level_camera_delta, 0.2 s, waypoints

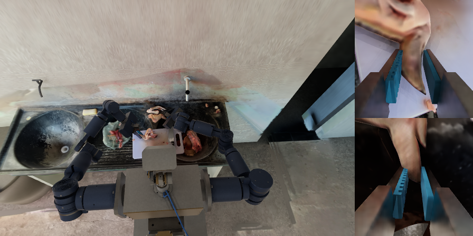R -72 1247 779, -37 82 43, 57 -17 81, 13. L -247 1203 620, 53 81 -25, -12 -21 -97, 21. Camera 1234, 0 85 53, 100 0 0

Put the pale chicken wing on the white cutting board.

R500500500499499500487 L501500500501500500516
